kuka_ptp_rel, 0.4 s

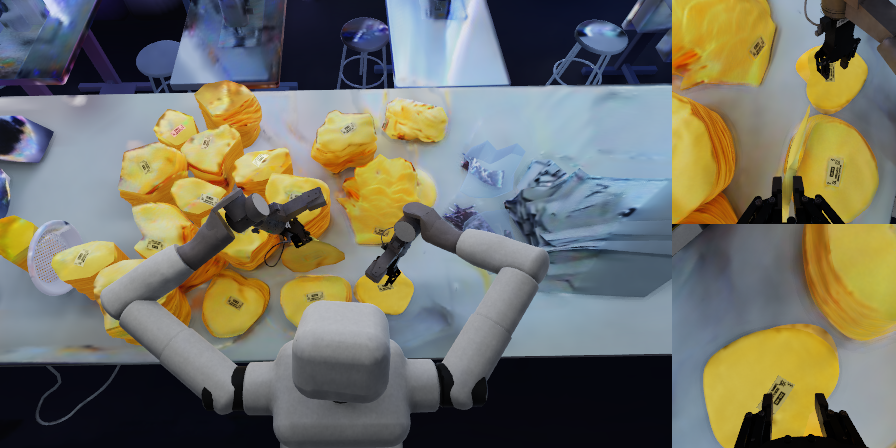R joints 105 37 -130 -90 29 -15 61, 366 -136 81, -25 24 -94, 66 75 2, 40. L joints -98 53 81 -109 -63 68 -41, 410 86 292, 16 -48 -86, -95 -32 0, 10. Camera -110 5 1309, 48 0 -88, -1 -100 -1

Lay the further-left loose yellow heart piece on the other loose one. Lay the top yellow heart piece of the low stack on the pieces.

R: PTP_REL {A1 0.77, A2 18.24, A3 0.69, A4 -10.58, A5 -3.19, A6 10.63, A7 -1.30}
R: GRIP(40.3)
L: PTP_REL {A1 -0.04, A2 -19.32, A3 4.28, A4 11.47, A5 -19.59, A6 0.00, A7 25.05}
L: GRIP(0.0)
